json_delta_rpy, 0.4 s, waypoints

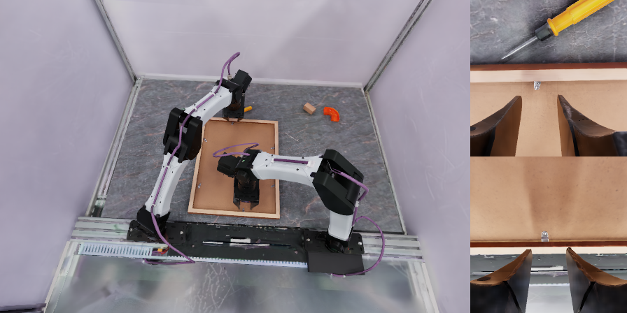R 109 3 47, -1 -1 -100, -1 -100 1, 36. L 489 68 54, 42 0 -91, -2 -100 -1, 36. Camera -166 33 910, 48 2 -88, 6 -100 1

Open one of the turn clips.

{"right": {"position": {"x": 0.9, "y": 0.0, "z": 2.0}, "rotation": {"roll": 0.0, "pitch": -0.1, "yaw": 0.1}}, "left": {"position": {"x": -0.8, "y": 1.1, "z": 3.3}, "rotation": {"roll": 0.1, "pitch": 0.0, "yaw": 0.4}, "grip": 0.42}}
